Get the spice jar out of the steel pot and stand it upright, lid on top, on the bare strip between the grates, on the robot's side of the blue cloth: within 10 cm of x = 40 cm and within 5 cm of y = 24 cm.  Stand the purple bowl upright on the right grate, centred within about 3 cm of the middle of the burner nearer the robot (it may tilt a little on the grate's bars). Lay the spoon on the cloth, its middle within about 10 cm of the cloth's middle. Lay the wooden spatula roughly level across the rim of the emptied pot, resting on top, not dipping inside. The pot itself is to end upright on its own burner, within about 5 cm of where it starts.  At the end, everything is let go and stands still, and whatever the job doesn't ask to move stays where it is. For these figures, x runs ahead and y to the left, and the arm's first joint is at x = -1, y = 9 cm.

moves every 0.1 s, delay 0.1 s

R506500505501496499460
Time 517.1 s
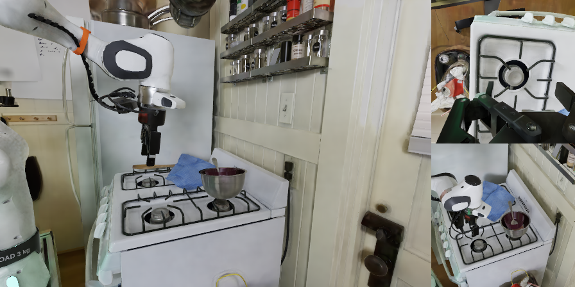C511 R449547409485599506455488589087e358456345

R511500511501493499460
R523500523503485497460
R534499533504479496462
R546498544504472495472
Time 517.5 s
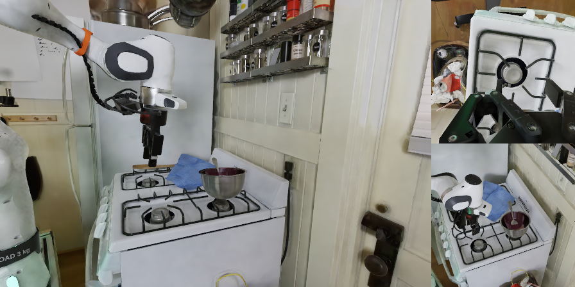C511 R452547413488599507446488583055e362455347

R554498550505468495481
R559499554505466495491
R561500556505465495500
R562501557505465495500
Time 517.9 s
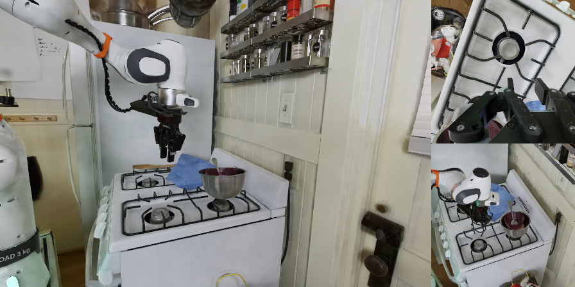C511 R467547429492599508419489557036e376451357

R562501557506464495500
R562501558506464494500
R562501557506464494500
R562501558506465494500
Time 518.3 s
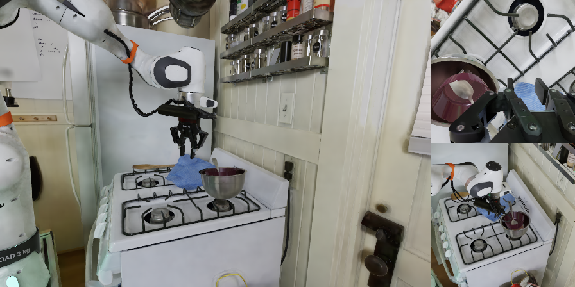C511 R480548443495599511405492529036e389451368

R562500558506465494500
R558500554506467494500
R555500550506470494500
R544500540504476495500
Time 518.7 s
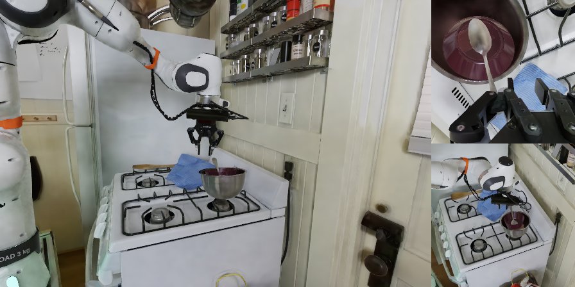C511 R496549459496599515400497493036e401455380

R535499532504482496500
R523497521503489498500
R514495514502493499500
R509494508502496500500
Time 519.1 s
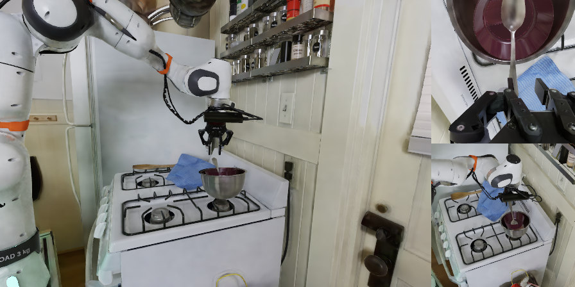C511 R501550464497599516402500482036e406458386

R505493505
R504494504
R503494503
R502496502
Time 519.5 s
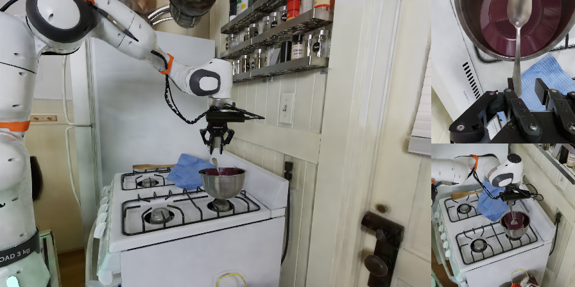C511 R502549465497598518402501481036e407458387

R502498500
hold
hold
hold
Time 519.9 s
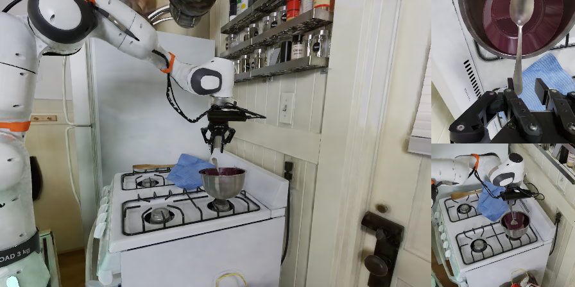C511 R503548465496598518402500480036e408458387

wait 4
R499507502
R499515504
R499525506499501500500
R499533508
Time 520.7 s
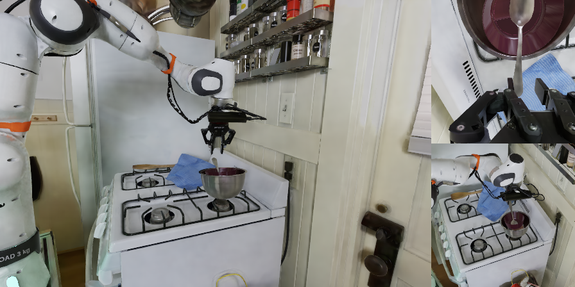C511 R503551465495598517402498480036e409459388

R500534510
R500532511
R499527509
R499523508501501497500
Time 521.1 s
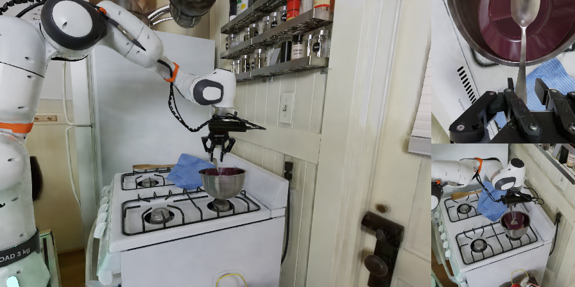C511 R503560467494599515402497480036e411461391

R498515505501501497500
R498509504501501497500
R498505504501501497500
R498503503502501497500
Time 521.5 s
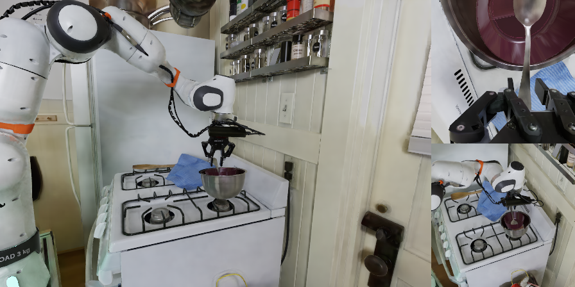C511 R503563468494599515402497480036e412462392

R498502503502501497500
R498503503501501497500
R497502502
R496500501
